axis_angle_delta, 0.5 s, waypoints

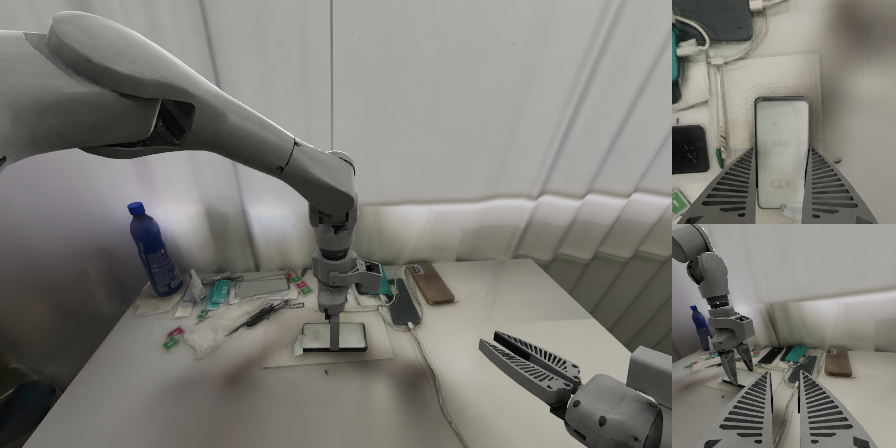R 163 -253 178, 84 48 -26, 45 -88 -17, 35. L 306 15 31, 0 1 -100, -100 3 0, 65. Base. Camera -115 22 588, 85 -2 -52, -2 -100 0

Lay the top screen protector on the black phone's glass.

right rotation: 0.48 0.86 -0.18 0.2; gripper: 3.6
left position: 0.1 0.0 -0.3; gripper: 6.2
base: 0.0 0.0 0.0
